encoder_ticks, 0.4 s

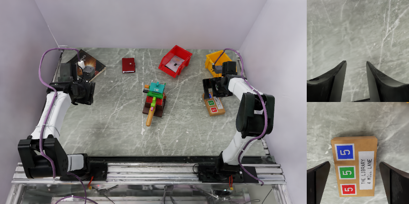R joints -4 103 68 -28 -7 -13, 394 -324 49, 46 8 -88, 17 -98 0, 91. L joints 4 73 60 -45 9 15, 297 303 150, 54 -14 -83, -24 -97 0, 37. Camera -200 28 953, 52 -3 -85, 0 -100 3
1997,3222,2824,1729,1974,1900,91,2091,2875,2734,1536,2155,2220,37

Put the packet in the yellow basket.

1998,3222,2832,1758,1957,1897,91,2091,2875,2734,1536,2155,2220,38
